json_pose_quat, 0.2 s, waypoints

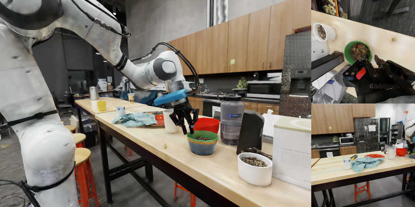R 407 -267 69, -4 -26 -96, 11 96 -26, 30. Camera -179 -478 294, 84 52 -16, 52 -85 -6
{"arm": {"position": [0.407, -0.267, 0.069], "rotation": [0.012, -0.058, -0.989, 0.133], "gripper": 0.030}}

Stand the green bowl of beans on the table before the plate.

{"arm": {"position": [0.406, -0.265, 0.071], "rotation": [0.010, -0.059, -0.989, 0.133]}}
